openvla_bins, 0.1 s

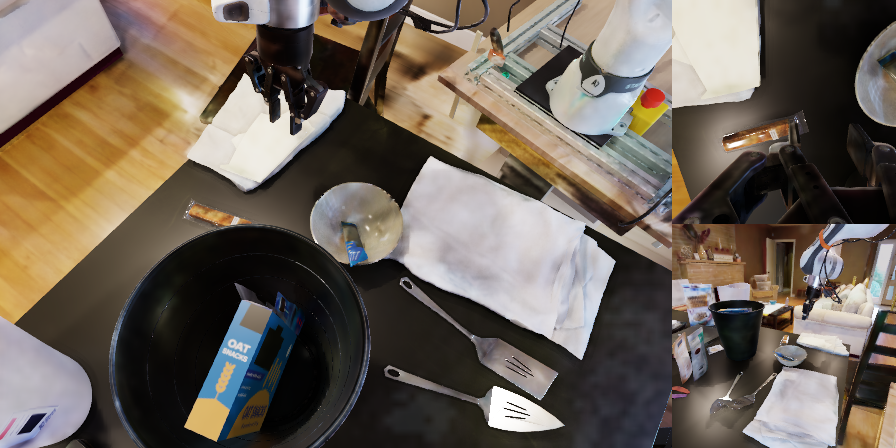R -79 -163 678, -8 61 79, 80 51 -31, 40. Camera 737, 0 -46 -89

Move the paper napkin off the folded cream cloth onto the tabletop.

128 128 139 131 129 128 116
